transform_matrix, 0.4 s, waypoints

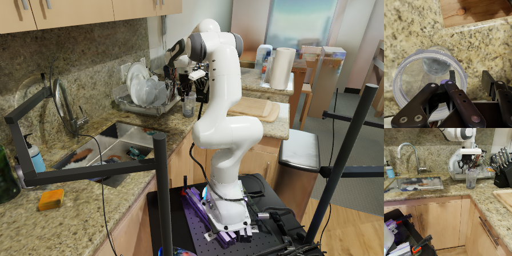R 662 5 299, -2 0 -100, -69 72 2, 45. Camera -659 302 845, 85 -22 -49, -25 -97 1
matrix: -0.719 -0.695 -0.021 0.662 -0.695 0.719 0.003 0.005 0.013 0.017 -1.000 0.299; gripper: 0.045

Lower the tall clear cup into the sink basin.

matrix: -0.719 -0.695 -0.004 0.672 -0.695 0.719 -0.002 0.001 0.004 0.001 -1.000 0.293; gripper: 0.001
